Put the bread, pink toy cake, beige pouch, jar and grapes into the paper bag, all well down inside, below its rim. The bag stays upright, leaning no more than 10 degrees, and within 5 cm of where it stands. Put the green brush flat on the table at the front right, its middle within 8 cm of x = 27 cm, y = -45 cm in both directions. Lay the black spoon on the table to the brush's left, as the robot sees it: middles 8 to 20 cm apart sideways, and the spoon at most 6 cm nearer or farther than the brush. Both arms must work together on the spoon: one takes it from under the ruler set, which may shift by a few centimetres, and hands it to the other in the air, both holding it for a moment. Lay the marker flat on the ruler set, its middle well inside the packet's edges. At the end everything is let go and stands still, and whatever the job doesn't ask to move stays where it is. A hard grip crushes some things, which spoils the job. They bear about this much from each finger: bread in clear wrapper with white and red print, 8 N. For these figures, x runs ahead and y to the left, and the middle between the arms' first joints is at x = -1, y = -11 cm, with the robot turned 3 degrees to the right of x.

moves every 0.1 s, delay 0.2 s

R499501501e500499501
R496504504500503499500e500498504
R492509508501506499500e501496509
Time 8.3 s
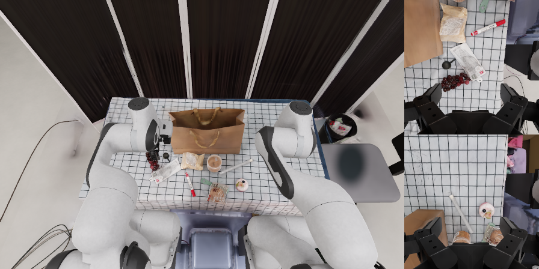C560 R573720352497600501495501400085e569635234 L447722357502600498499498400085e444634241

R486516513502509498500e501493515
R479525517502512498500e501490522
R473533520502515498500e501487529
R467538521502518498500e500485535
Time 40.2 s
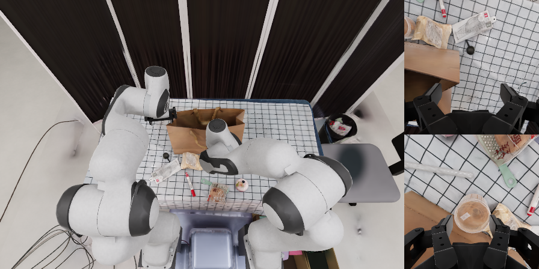C560 R513761368500600507416504446063e560628284 L445718389490599500403490480085e445626273

R504516498502497500514 L473513471503502494500
R504518499503496500505 L473515470503502494500
R505520499503496500500 L470518468503502494500
R505517500503497500500 L476516473504502495500
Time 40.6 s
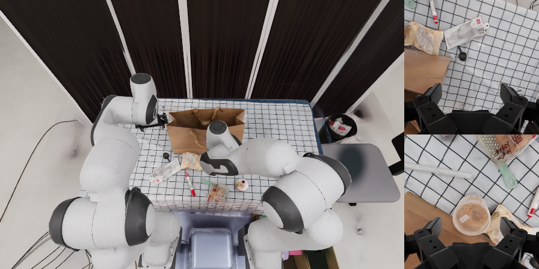C560 R513763367499600508416504445085e560628285 L437720383493600498403492478085e444627268

R506518500503497499500 L477519473504502495500
R506517501503497499500 L479522474504502496500
R506517500503498499500 L479524474504502496500
R505516500503499500500 L480523476504502496500
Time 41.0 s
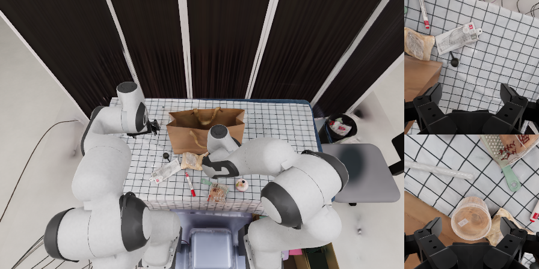C560 R513767367499600510418505443085e560629287 L428725377496600497403496477085e442627264

R504513500 L487516481504502497500
R504509500 L491514485504503498500
R504506501 L494513487504503499500
R503504501 L494513488504503500500
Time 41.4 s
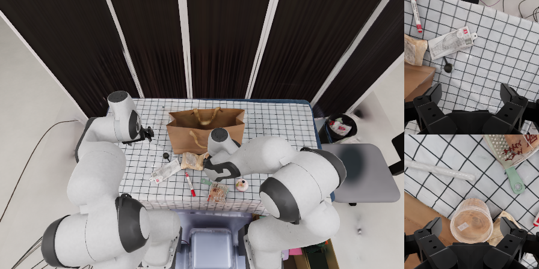C560 R514771366499599511419505442085e560629290 L421732371499600497403499476085e442628262

R503504501 L493513489504503500500
R504504501 L493511489504503500500
R503504500 L492510490504504500500
R502504500 L492510490504504500500
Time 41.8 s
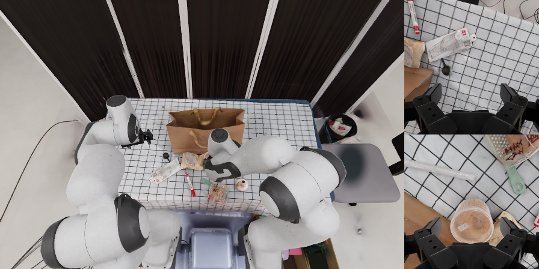C560 R514771367499599512419506442085e560629290 L420735369500600497403499475085e442628262

R501502500 L492510491504504500500
L493509491504503501500
L495507492504503501500
L496504494504503501500
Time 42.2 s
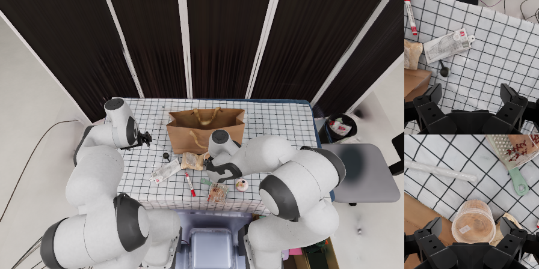C560 R515772367499599512419506442085e560630291 L419737368501600497403500475085e441628261

L496503494504504501500
L496502495504504501500
L496502495504504501500
L497501494503503501500
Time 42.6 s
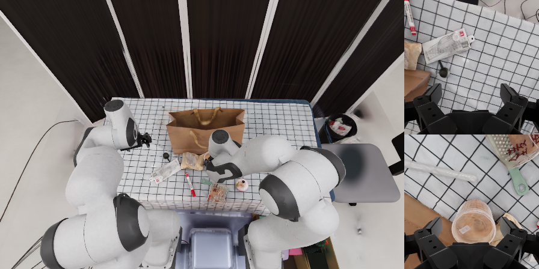C560 R515772367499599512419506442085e560630291 L418738368501600498403500476085e442628261

L499500495
L501499497
hold
hold
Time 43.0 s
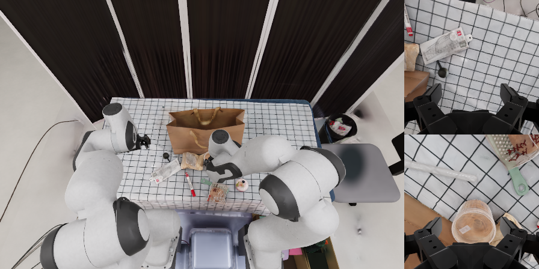C560 R515772367499599512419506442085e560630291 L417738366501600501402501478085e442628259

hold
L500501502
L499501502
L499501501
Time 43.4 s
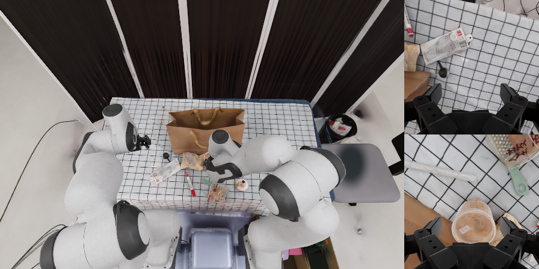C560 R515772367499599512419506442085e560630291 L418738366500600501402501479085e442628257

L499501501
L499501502
L499501502
R501511499 L499501502
R502522497 L499501502
R500530499500499500500 L499500502
R497535500 L499499502
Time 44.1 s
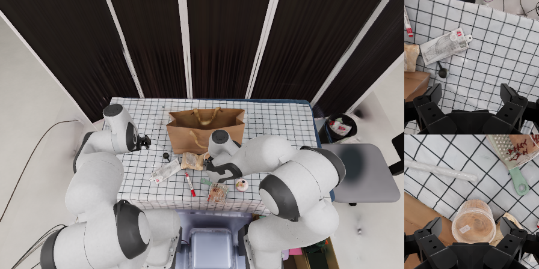C560 R515772367499599513419507442085e560630292 L418738366500600501402500479085e442628258

R492530505 L499499502
R488522510 L500498502
R486515514 L500499501
R485512516
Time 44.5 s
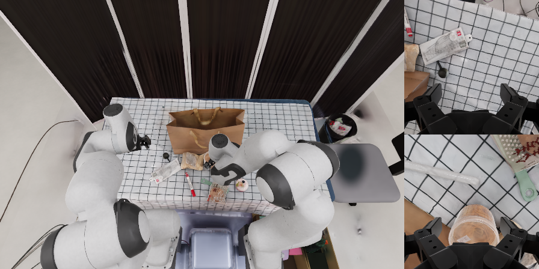C560 R515780367500599513420508441085e559632299 L417738366500600501402500479085e442628258

R488513514
R490515511
R492516508e488510517
R493516507e487510515
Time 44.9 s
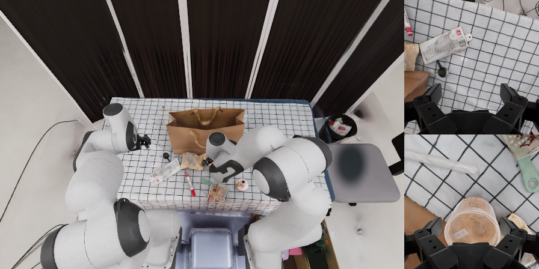C560 R512781371499599514420507441085e558634303 L417738366500600501402500479085e442628259

R493515507
R492514507
R493512506
R494510505
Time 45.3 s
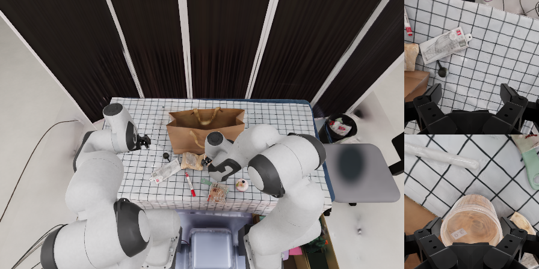C560 R511784373500599514420508440085e555636307 L417738366500600501402500479085e442628259

R495508503
R496507502
R497506501
R497505501
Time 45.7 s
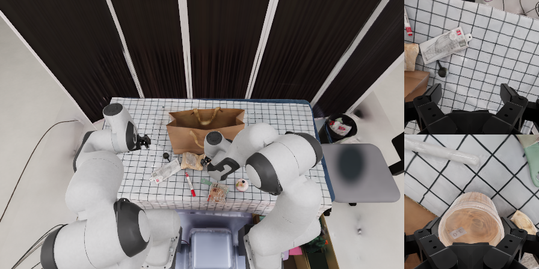C560 R510786373500599513420508440085e554637308 L417738366500600501402500479085e442628259

R497505501
R497504500
R498504500
R498503499
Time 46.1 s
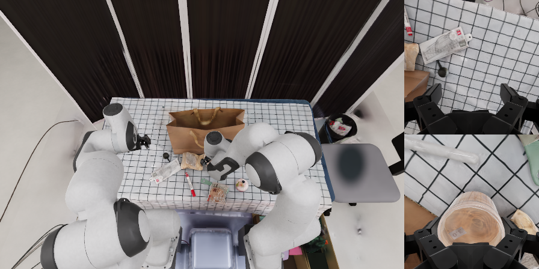C560 R510786374499599513420507441085e554638309 L417738366500600501402500479085e442628259

R499502499
hold
hold
hold
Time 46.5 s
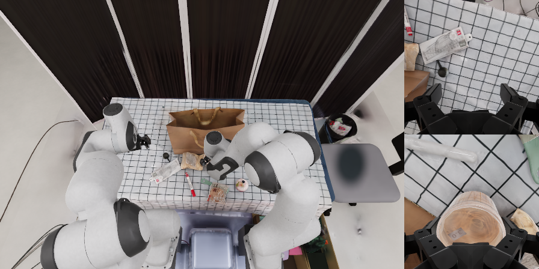C560 R510787374499599513419507441085e554638310 L417738366500600501402500479085e442628259

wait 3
R501499500500500499460
R501499500500500499460
R502499500499500499460
R503499500499501499460
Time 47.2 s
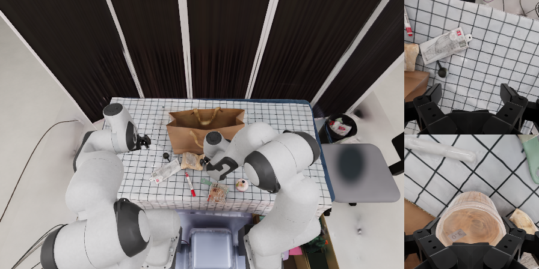C560 R509787374499599513420507441082e554638310 L417738366500600501402500479085e442628259

R503499500499500499460
R503499500
R503499500
R503499500
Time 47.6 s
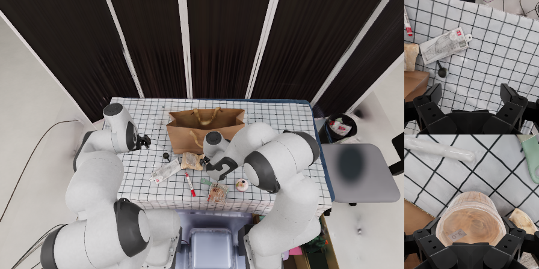C560 R509787374499599513419506441082e553638310 L417738366500600501402500479085e442628259

R503499500
R503486499
R503473497
R502451495501501500490
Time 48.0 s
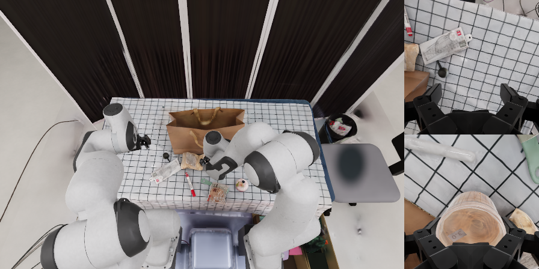C560 R509787374499599512419507441082e554638309 L417738366500600501402500479085e442628259

R501430494
R501414491503503501490
R504431491503503500490
R507430488503504500490
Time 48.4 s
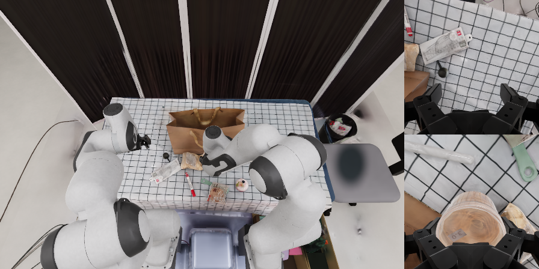C560 R508778373499600509419504442082e556635303 L417738366500600501402500479085e442628259

R508430487502505500490
R508425487502507501490
R506417488502507501490
R504413488502508501490
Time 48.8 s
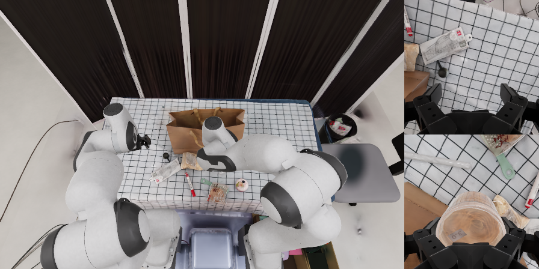C560 R509758371500600508416504446082e560629285 L418738366500600501402500479085e442628259

R502411490502508501490
R501412492502509502490
R500416505501513502490
R498420517500517502490
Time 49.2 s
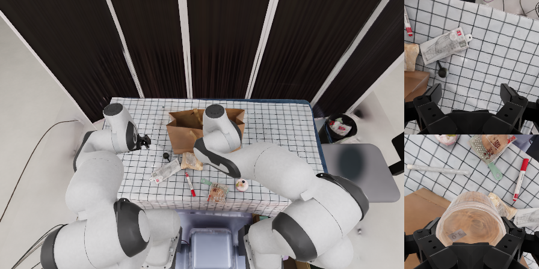C560 R510735368500600506413503452082e564627269 L418738366500600501402500479085e442628259

R496439532499519502490
R495457543498520502490
R494472550498520501490
R495486542498515501490
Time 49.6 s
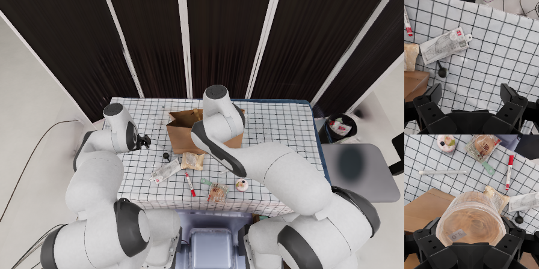C560 R509711372499600506406501465082e565627265 L418738366500600501402500479085e442628259

R494493546498515500490
R495495547498515499490
R496494547499515498490
R497494546500513497490
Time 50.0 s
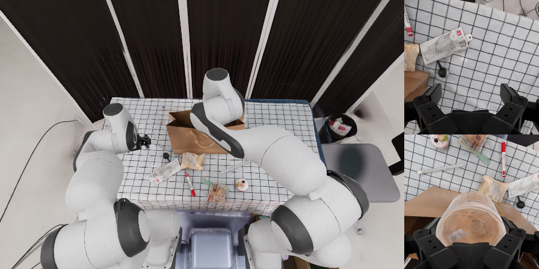C560 R508709381497600502403498476082e563627273 L418738366500600501402500479085e442628259

R499494535501510497490
R499494531501509497490
R500493527502509497490
R501492526502508497490
